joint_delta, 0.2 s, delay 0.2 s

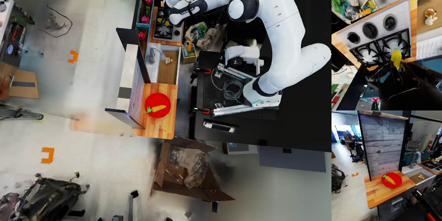R joints -52 70 16 -71 -20 155 -15, 619 -491 96, 28 -10 -96, 29 96 -2, 23. Camera 507 392 1144, 1 -21 -98, -99 -13 2

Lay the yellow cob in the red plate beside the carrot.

R473309496120448651505477
